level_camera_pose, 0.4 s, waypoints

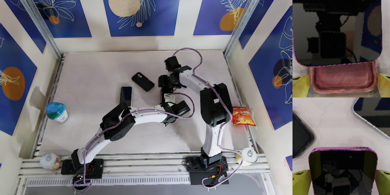R 115 875 606, -16 91 39, 99 15 4, 71. L 114 936 479, 4 76 64, 100 -2 -4, 75. Camera 952, -1 86 51, 100 1 0
R529719401484591539599515504071 L528734370504576564600498496075

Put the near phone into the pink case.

R530726397488595528599511502056 L529734370504576565600498496060
